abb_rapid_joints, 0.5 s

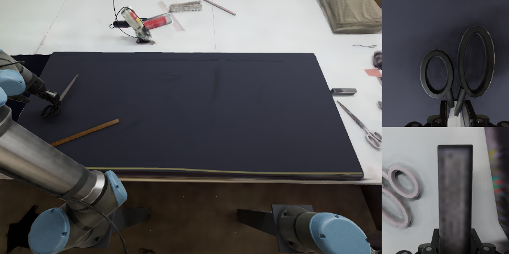R joints -138 -117 -98 -57 90 -33, 310 -937 62, 0 0 -100, -26 -97 0, 35. L joints -48 -112 -104 -54 88 -125, 522 683 73, 0 0 -100, 22 97 0, 22. Camera 75 3 762, 42 1 -91, 2 -100 -1
T_ROB_R: MoveAbsJ [-137.9,-116.6,-98.1,-57.2,90.2,-32.7], vmax, fine, tool0;
T_ROB_R: g_MoveTo 35.1;
T_ROB_L: MoveAbsJ [-47.9,-112.0,-103.7,-54.4,88.3,-125.3], vmax, fine, tool0;
T_ROB_L: g_MoveTo 22.1;

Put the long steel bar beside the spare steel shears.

T_ROB_R: MoveAbsJ [-138.2,-116.8,-98.0,-57.0,90.0,-33.0], vmax, fine, tool0;
T_ROB_R: g_MoveTo 0.9;
T_ROB_L: g_MoveTo 0.0;
